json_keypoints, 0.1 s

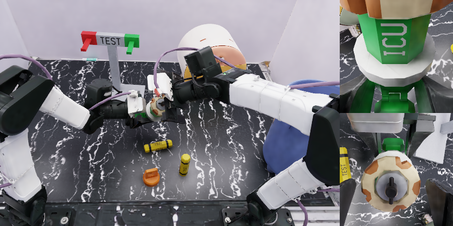R 281 -28 184, 22 79 -57, 85 12 50, 87. L 325 6 97, 21 -96 -19, -87 -10 -47, 46. Camera -254 -10 708, 69 -6 -72, -2 -100 6
{"right": {"points": [253.7, -122.5, 252.5, 235.0, -34.0, 157.3, 326.1, -21.0, 211.1]}, "left": {"points": [299.6, 121.1, 120.1, 296.5, 2.9, 81.2, 354.2, 9.5, 112.5]}}

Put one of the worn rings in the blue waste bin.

{"right": {"points": [253.9, -122.4, 252.5, 236.7, -33.7, 158.2, 324.7, -21.1, 210.3]}, "left": {"points": [299.3, 121.1, 119.8, 301.1, 3.4, 83.5, 349.5, 9.1, 109.7]}}
